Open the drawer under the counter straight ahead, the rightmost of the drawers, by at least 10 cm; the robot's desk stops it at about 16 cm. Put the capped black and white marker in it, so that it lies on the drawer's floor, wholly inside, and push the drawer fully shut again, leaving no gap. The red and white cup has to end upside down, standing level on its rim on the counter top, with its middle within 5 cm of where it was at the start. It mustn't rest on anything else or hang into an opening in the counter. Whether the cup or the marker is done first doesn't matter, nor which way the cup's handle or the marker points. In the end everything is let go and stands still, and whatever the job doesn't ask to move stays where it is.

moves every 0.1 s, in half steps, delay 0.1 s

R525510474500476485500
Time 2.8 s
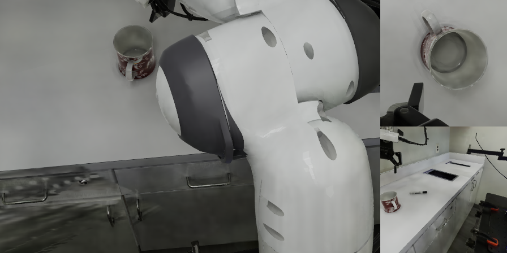C562 R472710431476597503424479561088e520604321

R547520449498454470500
R567530424498436458500
R577530410499426454500
R581524403497422453500
R584518400497420453500
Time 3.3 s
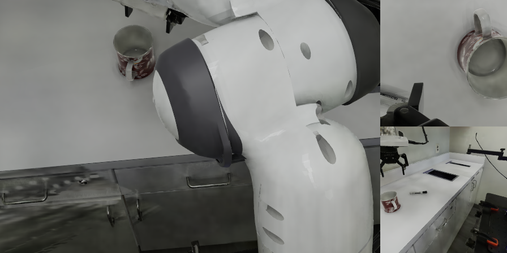C562 R480716423496600499406497535088e519603320

R586514401494418457500
R586512402492418458500
R582512408489416461494
R579510411486414464494
R573508417480414469490
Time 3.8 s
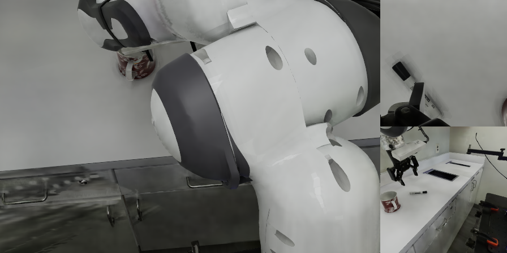C562 R494722408525597500404524484085e519598313

R569508423477414472495
R565506428475414474491
R562506431474412475495
R558506432472412475490
R554506433471412477495
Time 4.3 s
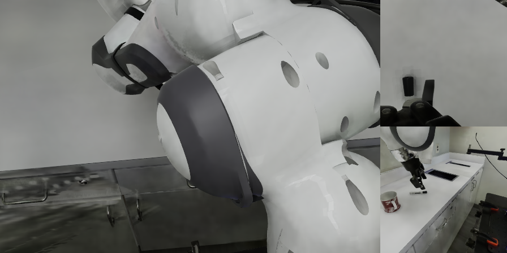C562 R506726396542590502433533434071e521595308

R551508434473412477491
R551508436473412477495
R549510433473412479489
R547510433473414479494
R541534425479416479489
